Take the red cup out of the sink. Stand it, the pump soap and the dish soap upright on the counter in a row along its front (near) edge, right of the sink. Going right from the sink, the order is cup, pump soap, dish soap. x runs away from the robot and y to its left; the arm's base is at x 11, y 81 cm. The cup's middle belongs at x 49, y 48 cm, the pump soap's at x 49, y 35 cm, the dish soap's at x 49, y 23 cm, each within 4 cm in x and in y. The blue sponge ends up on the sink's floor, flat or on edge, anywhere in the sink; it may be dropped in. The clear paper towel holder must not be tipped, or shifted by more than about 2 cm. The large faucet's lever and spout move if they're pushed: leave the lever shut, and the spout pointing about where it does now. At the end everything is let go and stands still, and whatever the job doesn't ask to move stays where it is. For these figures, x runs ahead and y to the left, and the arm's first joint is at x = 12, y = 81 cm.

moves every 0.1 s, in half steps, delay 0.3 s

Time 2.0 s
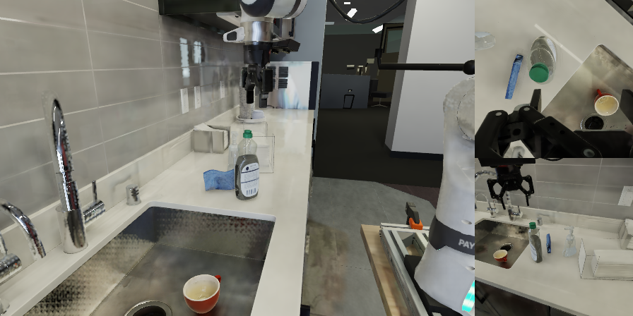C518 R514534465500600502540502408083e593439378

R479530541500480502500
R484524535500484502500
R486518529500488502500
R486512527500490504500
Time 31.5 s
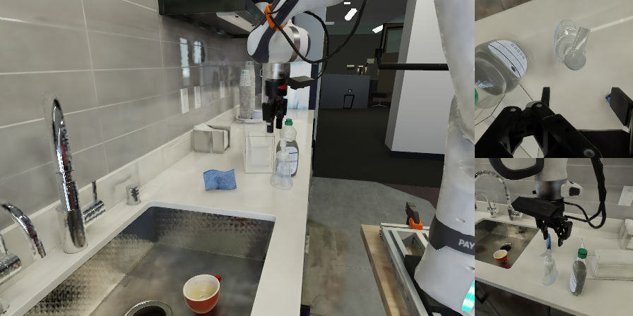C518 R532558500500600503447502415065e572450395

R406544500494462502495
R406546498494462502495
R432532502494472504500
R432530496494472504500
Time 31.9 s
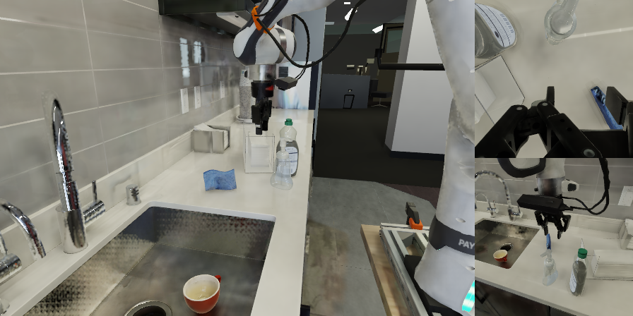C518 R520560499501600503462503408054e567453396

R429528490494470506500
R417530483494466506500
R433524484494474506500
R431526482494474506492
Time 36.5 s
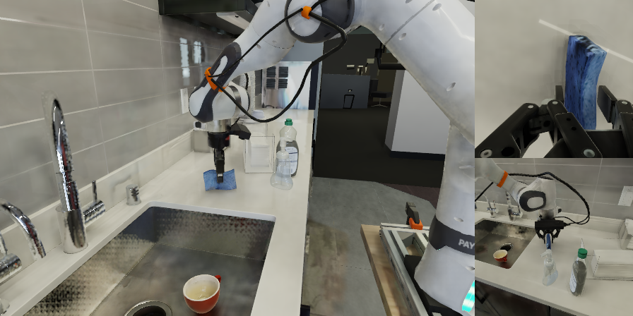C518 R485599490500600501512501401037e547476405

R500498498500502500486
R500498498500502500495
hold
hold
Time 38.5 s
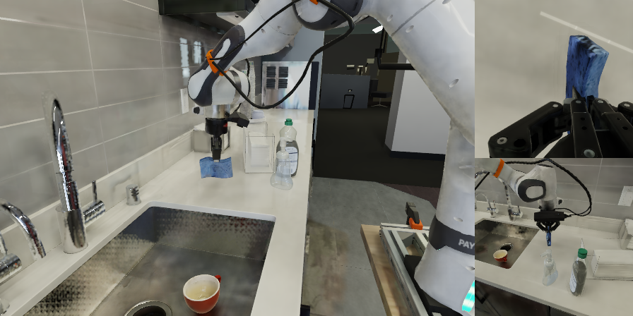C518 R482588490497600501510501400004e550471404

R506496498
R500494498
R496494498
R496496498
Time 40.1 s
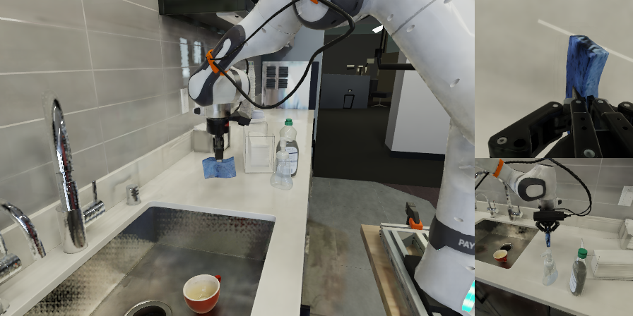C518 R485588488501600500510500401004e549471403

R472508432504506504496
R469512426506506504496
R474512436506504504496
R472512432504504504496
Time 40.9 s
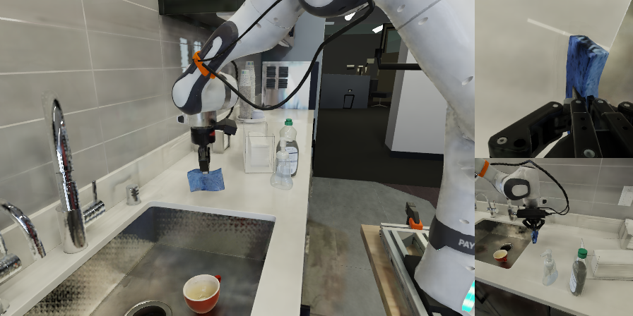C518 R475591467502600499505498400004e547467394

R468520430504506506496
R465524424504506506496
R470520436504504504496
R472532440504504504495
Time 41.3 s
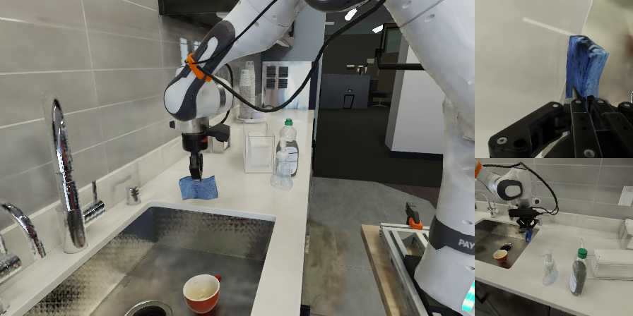C518 R470593456502600499502499400004e546466390

R472544442502506506496
R470558442502506506495
R473554456504506506496
R472570464504506506496
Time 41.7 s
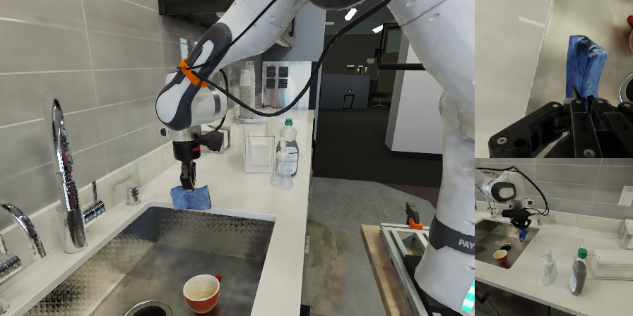C518 R466596445502600499500499400004e544466386

R472584470504506506496
R472596472502506506495
R475584478502506506496
R475590486502506506496
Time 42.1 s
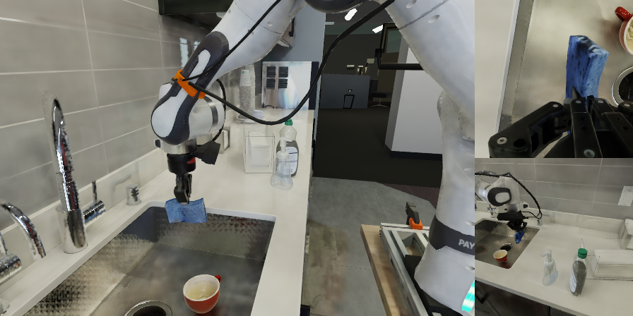C518 R464603437502600499498499400004e542469384

R474594494502506506496
R472600498500506508496
R470588502500506508496
R470584504500506508496
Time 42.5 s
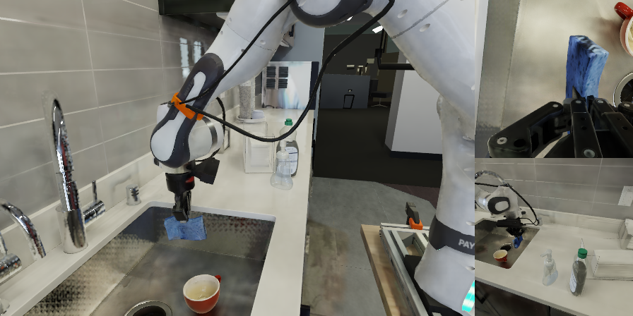C518 R464614433503600500496500400004e538474384

R471574508500506508496
R471568508500506508496
R473560508499504510496
R473554508497504510496
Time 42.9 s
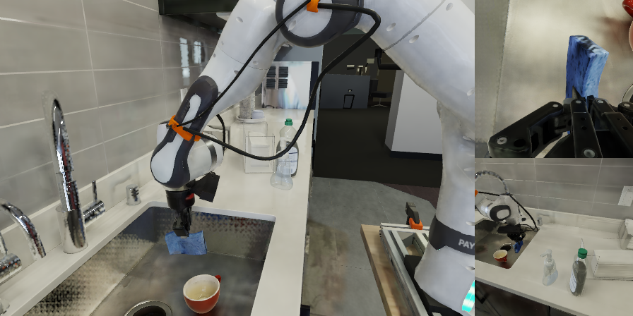C518 R464625432504600501495501400004e534481384

R473546508497504510496
R475540509498504508496
R476538507498504508496
R476538505497504510496
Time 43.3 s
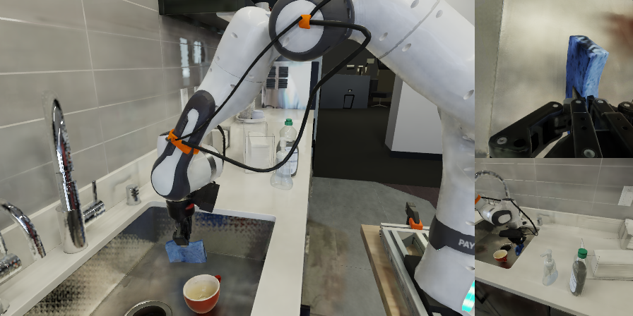C518 R463632432504600501494501400004e531486385

R476538505497504510496
R478534505499504510496
R478528507500504508495
R478524505500504508496
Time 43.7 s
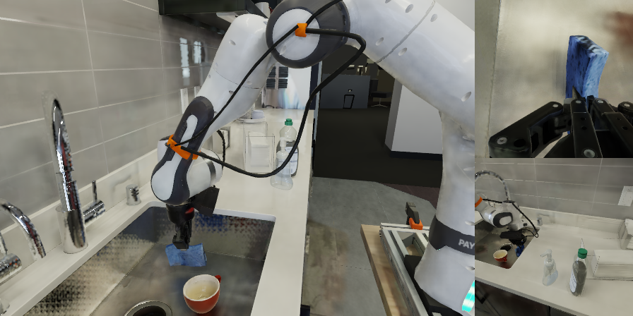C518 R463635432504600501494501400004e531488386

R478520505498504508495
R478518505498504508496
R480518505498504508496
R484516505500502508496
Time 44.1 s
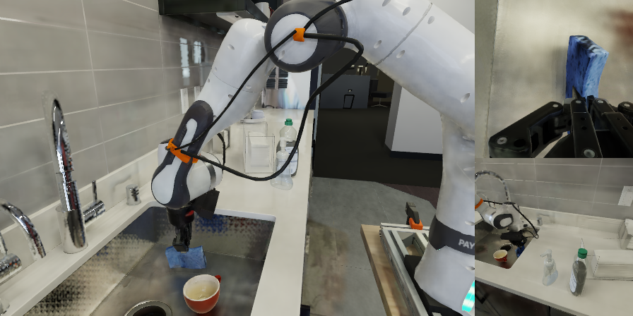C518 R463636432504600501494501400004e530490387

R490514503
R494508502
hold
hold
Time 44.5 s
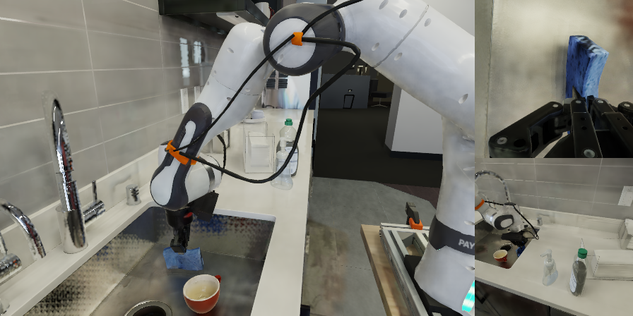C518 R461638433501600500492501400004e530491388

R500494500
R502496500
R504496498
R504496498
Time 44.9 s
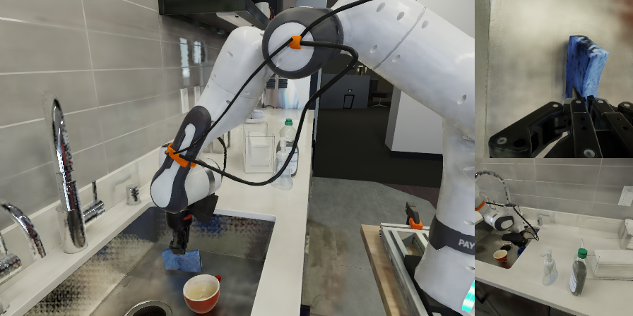C518 R460639433500600501491500400004e529492388

R504496498
R504496498
R504496498
R504496498
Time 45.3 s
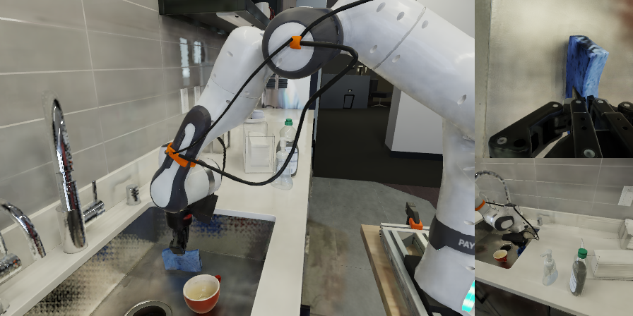C518 R460639433499600501492500400004e529492388

R504496498500500498540
R504496498500500498540
R504496498500500498540
R504496498500500498531
R504496498500500498523
R504498498498500498514
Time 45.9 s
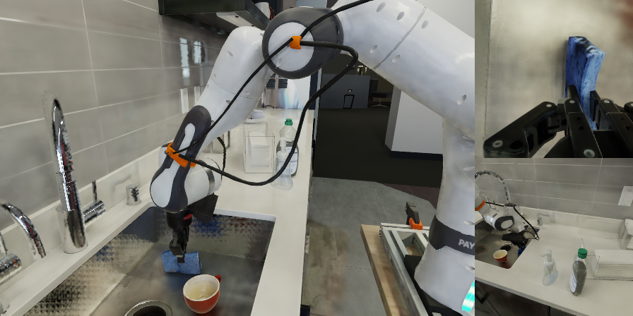C518 R460639433499600501493500400019e529492388

R506498498498500498505
R506498498
R506500498
R504498498
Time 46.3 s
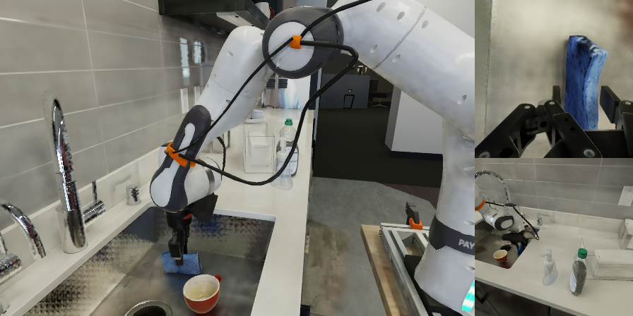C518 R460639433499600501493500400046e529492388

hold
hold
hold
hold
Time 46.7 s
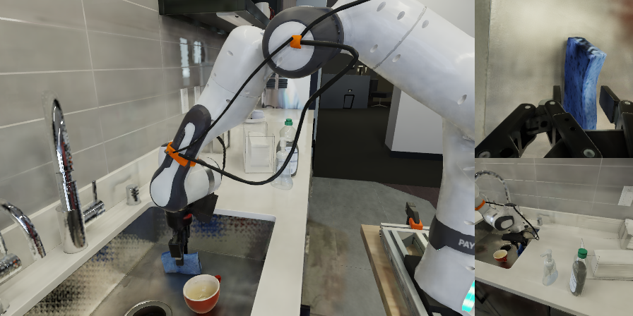C518 R460639433500600500493500400046e530492388

R502454498
R502404494502502500500
R513384459506510498500
R525380421510520497500
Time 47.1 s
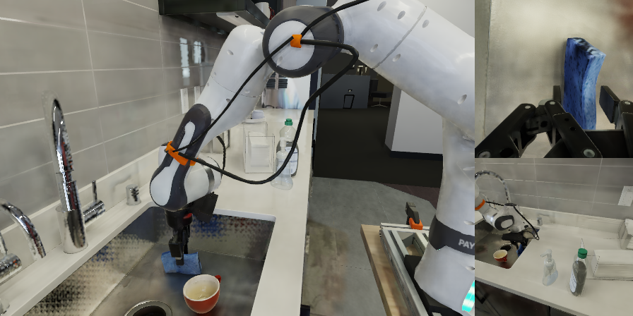C518 R460638433500600500492500400046e530491388

R537416394514526495500
R541454382516526495500
R543482388516526495500
R533496428516522497500
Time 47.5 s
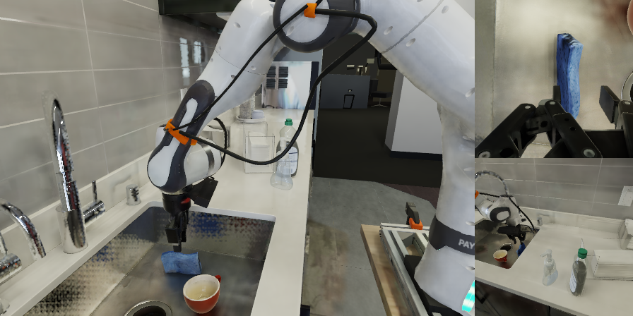C518 R460624428500600501488501401046e533481383

R526498439518522499500
R520494443520524501500
R518492435520524503500
R510490440518520505500
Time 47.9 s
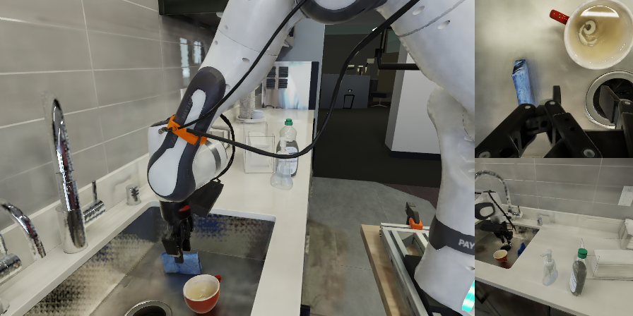C518 R466621410505600504477505403046e536473370

R507496446516516505500
R505500458514514505500
R502504468512512505500
R499506476512510507500
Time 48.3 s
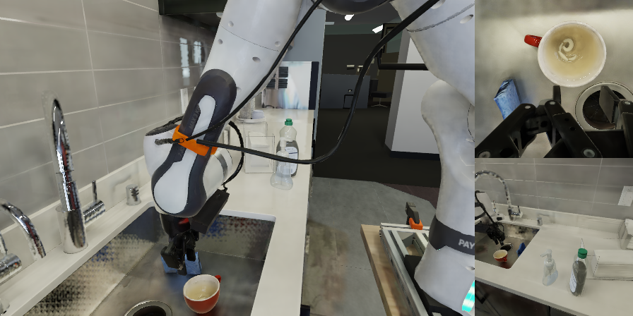C518 R470621400508599510468512406046e537471361

R495504482510508507500
R493504488510506507500
R491502489510506507500
R489502489510506507500
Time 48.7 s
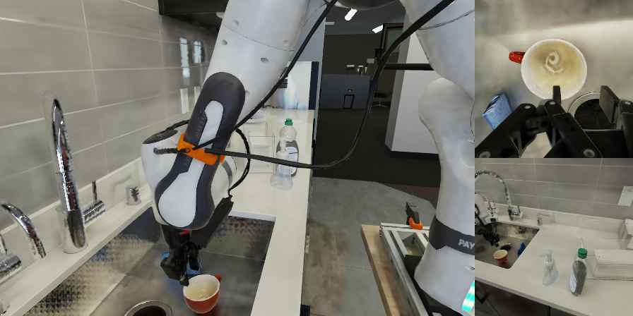C518 R473622393509599512464514408046e538470356

R487502489510506507500
R487502489510506507500
R484502493510504507500
R484502499508502506500
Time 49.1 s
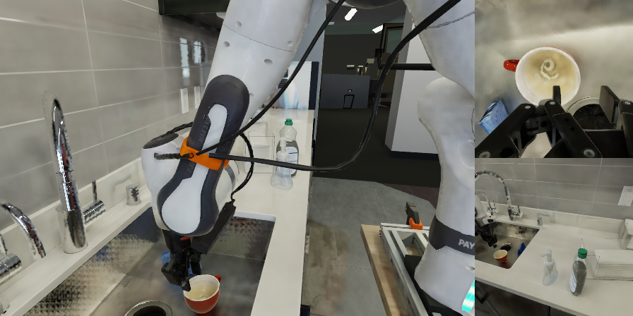C518 R474622390510599512462515409046e538470354

R484502505508502506500
R481500509508502506500
R481500509508502506500
R482500507508502506500
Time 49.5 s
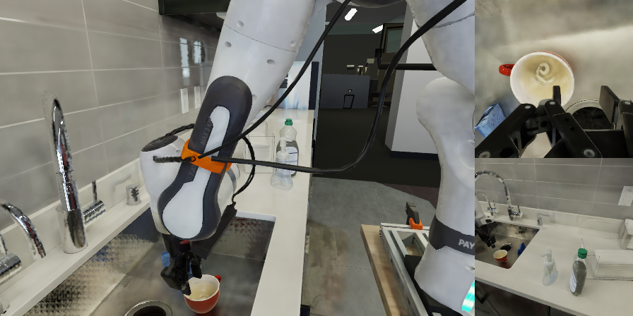C518 R475623388510599513461516409046e539470353

R484502505508502506500
R490504503506500504500
R494506502
R498506504
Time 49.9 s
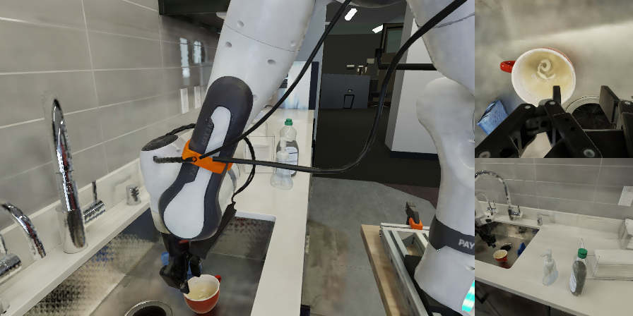C518 R473622389508599514460516410046e539470353

R500506504
R500504504
hold
hold
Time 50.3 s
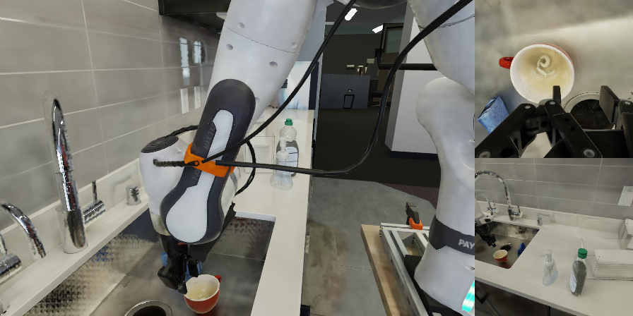C518 R473622389507598516459518410046e539470352

hold
hold
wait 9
R502530504
R505560508
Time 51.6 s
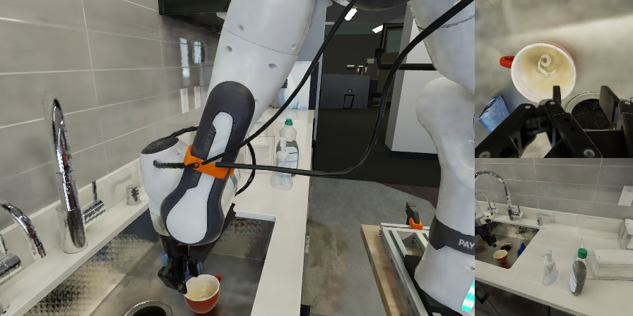C518 R472623389507598517459518410046e538471352

R505566508
R503576510
R499578510
R496568508
R494558506
R492542502
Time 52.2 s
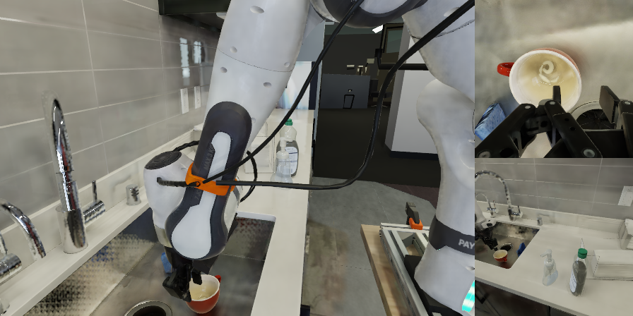C518 R474631391508598518460520410046e535476352

R492530500494502504500
R492518496494502504460
R494512496494502502460
R494508496494502502460
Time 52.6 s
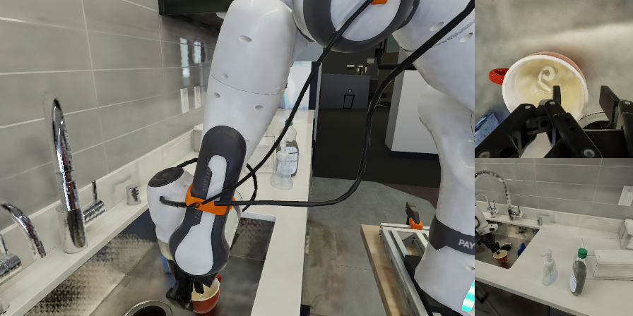C518 R475638392508598519461520410046e531482353

R494506494496502502466
R496508494496502502475
R498508494496502502484
R500506496496500502493
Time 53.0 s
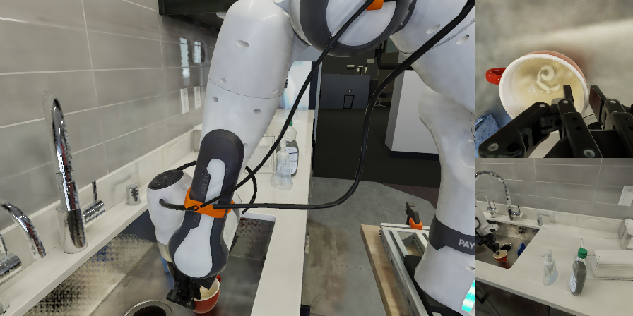C518 R474639392508598518460520410020e531483353

R498504500496500502493
R500504500498500500494
R500504500
R502504498
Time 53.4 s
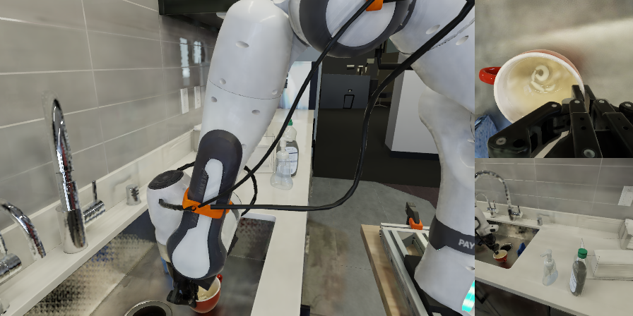C518 R474639392507598517459519411006e531483354

R502504498
R502504498
R502488498
R502472498
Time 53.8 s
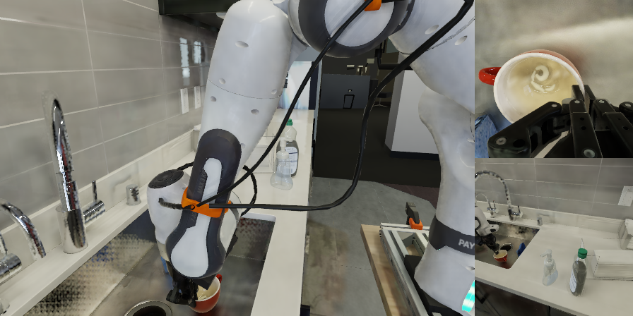C518 R474639392507598517459518411006e531483354

R502444498
R502414498
R504416498
R512426499
R520444497
R526458498
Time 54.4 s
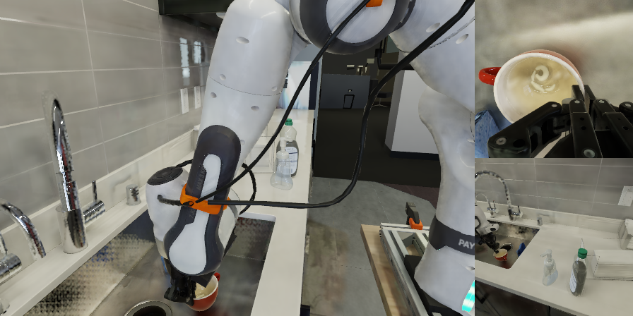C518 R472637392506598516459517411006e531482354

R520468499
R512478499
R504486498
R498494502
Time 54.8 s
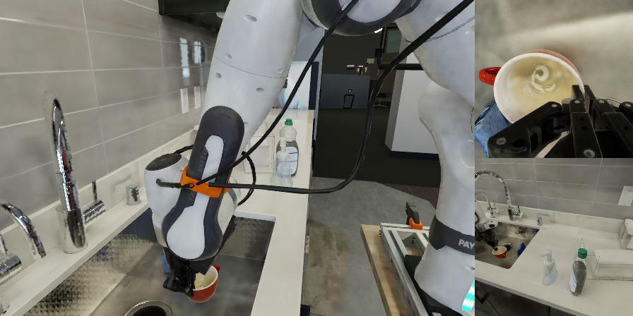C518 R473631392507598516459517410006e534477354

R496500502
R494504502
R494506502
R494506502
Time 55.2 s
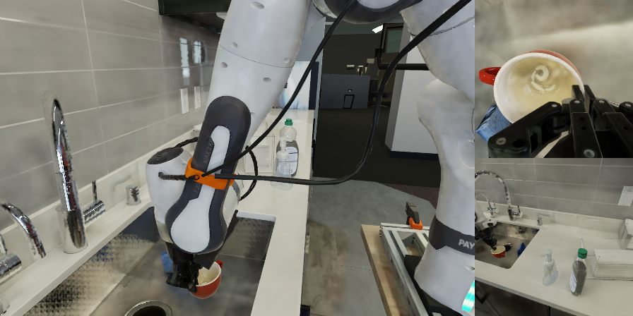C518 R475628392508598516460518410006e536474353

R494506502
R494506502
R494506502
R494506502
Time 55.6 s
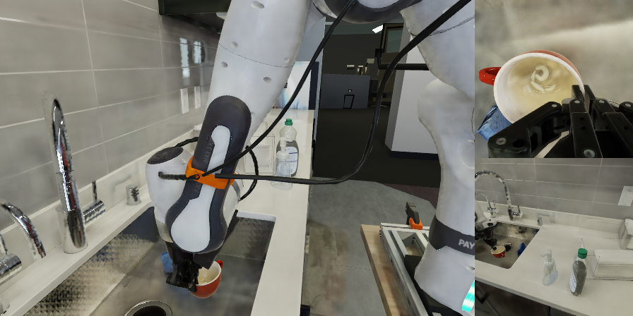C518 R475628392508598516459518411006e536474353

R494506502
R500458508
R507410514
R532378540
R559360558
R582382563
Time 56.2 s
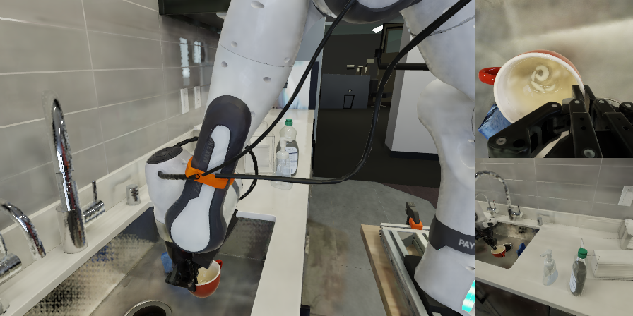C518 R474627393508598517459519411006e537473354

R594410560492498500494
R595436552492496500494
R576458535492494500494
R568462536494494502494
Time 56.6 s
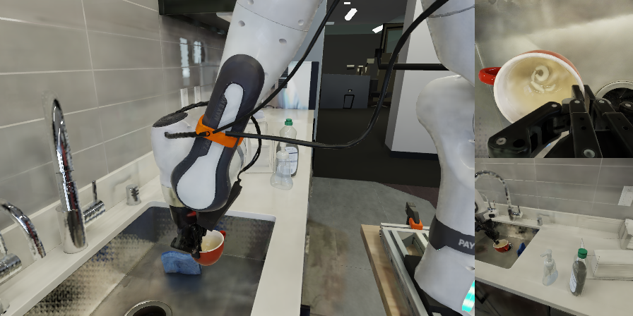C518 R477611404508598519457521412006e544463357

R564462542494492504494
R565458552494492504494
R555462543496492506494
R555458545496494506494
